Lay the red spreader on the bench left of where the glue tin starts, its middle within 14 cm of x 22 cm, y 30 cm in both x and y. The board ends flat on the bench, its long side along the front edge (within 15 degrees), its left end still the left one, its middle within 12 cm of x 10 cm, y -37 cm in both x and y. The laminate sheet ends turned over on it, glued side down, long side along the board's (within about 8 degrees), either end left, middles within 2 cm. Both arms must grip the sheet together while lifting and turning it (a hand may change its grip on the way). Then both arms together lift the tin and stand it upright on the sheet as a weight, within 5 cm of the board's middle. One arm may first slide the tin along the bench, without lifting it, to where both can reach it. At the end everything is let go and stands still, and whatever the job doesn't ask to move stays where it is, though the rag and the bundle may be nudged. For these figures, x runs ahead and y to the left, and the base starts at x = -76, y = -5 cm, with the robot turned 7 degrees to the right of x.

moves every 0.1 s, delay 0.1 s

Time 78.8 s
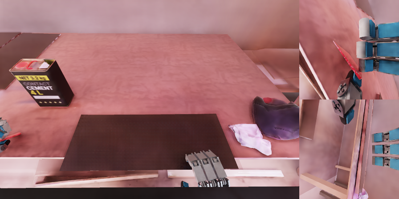C546 R543644290491571570460562433070e619632235 L357631324500587550488451586000e324565269 E500547

L494509502
L495510501498500500500
L495511501
L496510501498500500500
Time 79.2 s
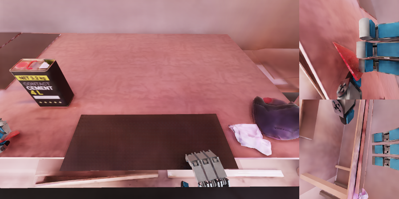C546 R543644290491571570460562433070e619632235 L355635325500588548487453587000e324567269 E500547

L496510501
L496510501498500500500
L496510501497500499500
L498503498499500500528
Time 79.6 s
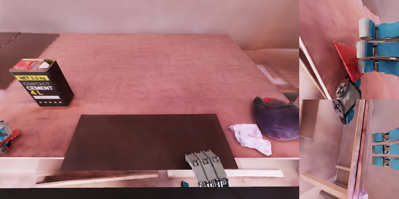C546 R543644290491571570460562433070e619632235 L353639326501589545487456589000e325569270 E500547

L500497495500500501528
L501494494500500500540
L501493494500500500529
L502490494501500500522
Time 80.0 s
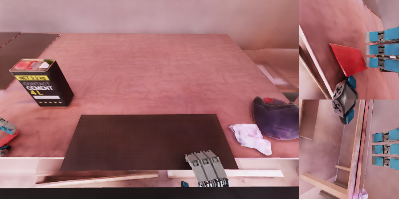C546 R543644290491571570460562433070e619632235 L353638324500590544487456589045e324568269 E500547

L502488495502500500512
L502488495501500500505
L502488495
L502488495502500500500
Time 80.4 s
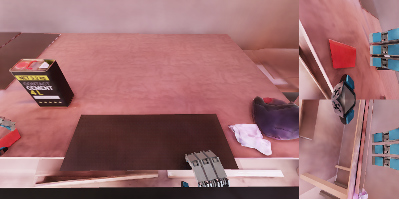C546 R543644290491571570460562433070e619632235 L354633321500589546487455588061e323564267 E500547

L502491496
L501497498e497497493
Le498498495
hold
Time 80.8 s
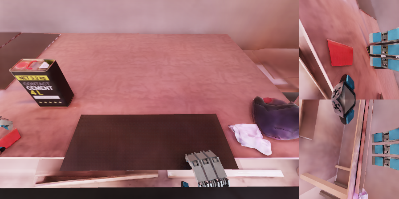C546 R543644290491571570460562433070e619632235 L354630320500588547487453587061e322562265 E500547

hold
hold
L504500495
L507500491502500500500
L508500489
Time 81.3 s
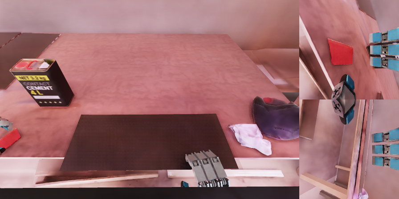C546 R543644290491571570460562433070e619632235 L355630318500588548487452587061e322563265 E500547

L509501489501500499500
R499500500 L508500489
L508501488501500499500
L508500489502500499500
